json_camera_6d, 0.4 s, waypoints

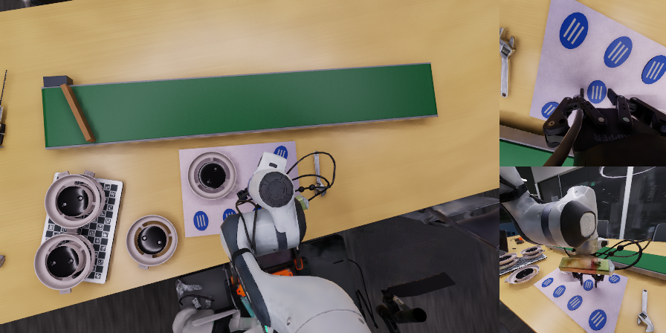R 24 63 886, -8 5 100, -89 44 -9, 60. Camera 893, 9 -6 -99
{"arm": {"position": [0.024, 0.063, 0.886], "rotation": [0.440, 0.898, -0.015, -0.894, 0.437, -0.094], "gripper": 0.060}}

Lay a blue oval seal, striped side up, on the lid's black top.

{"arm": {"position": [0.024, 0.063, 0.887], "rotation": [0.439, 0.898, -0.018, -0.895, 0.435, -0.094], "gripper": 0.004}}
